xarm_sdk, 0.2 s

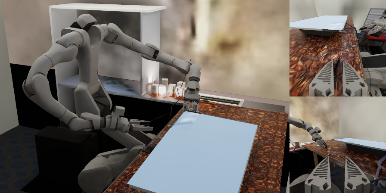R 429 -151 47, 83 52 -17, 53 -85 0, 63. L 598 106 18, 8 -74 -67, -99 -12 0, 35. Camera 961 -1667 803, -32 88 -34, 94 34 0
right.set_servo_cartesian([429.0, -150.7, 47.2, -178.6, -80.0, 30.8])
right.set_gripper_position(445)
left.set_servo_cartesian([598.3, 105.8, 17.7, 179.7, -48.1, -83.0])
left.set_gripper_position(251)

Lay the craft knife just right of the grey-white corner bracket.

right.set_servo_cartesian([430.5, -152.3, 46.0, -180.7, -79.7, 33.0])
right.set_gripper_position(451)
left.set_servo_cartesian([600.3, 105.5, 18.8, 180.0, -48.5, -83.0])
left.set_gripper_position(249)
